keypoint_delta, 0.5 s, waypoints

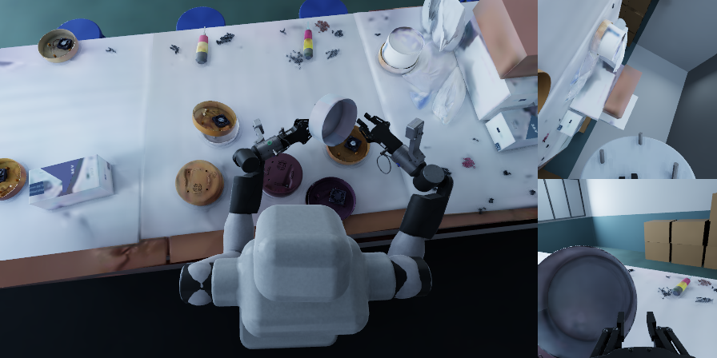R 286 863 491, -64 4 77, 77 10 63, 26. L 138 894 496, 87 0 49, -23 -88 41, 6. Camera 1136, -2 95 32, 100 2 0

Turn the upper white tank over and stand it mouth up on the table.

R472504537495498497502500503 L500500500502506497499495503
